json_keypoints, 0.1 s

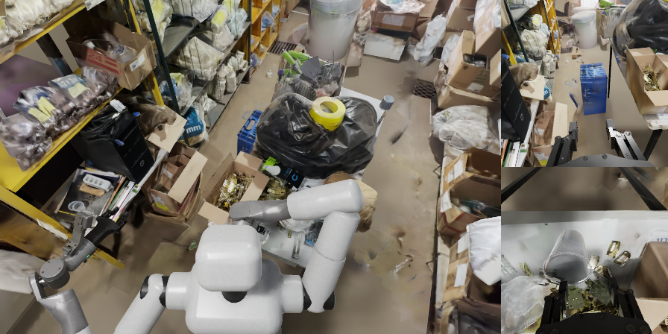R 274 -57 111, 20 -14 -97, 38 92 -6, 51. L 258 421 279, 88 -40 -26, -41 -91 -1, 37. Camera -138 -31 1199, 55 0 -84, 2 -100 2
{"right": {"points": [249.7, -39.7, 227.9, 260.2, -89.6, 113.5, 286.9, -24.0, 109.4]}, "left": {"points": [151.7, 468.8, 310.1, 245.9, 395.5, 279.1, 269.2, 447.1, 279.6]}}

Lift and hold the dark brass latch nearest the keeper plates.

{"right": {"points": [265.7, -47.4, 238.3, 266.7, -91.1, 120.9, 303.7, -29.8, 120.3]}, "left": {"points": [157.2, 459.2, 308.1, 248.3, 382.3, 276.9, 273.5, 432.1, 277.5]}}
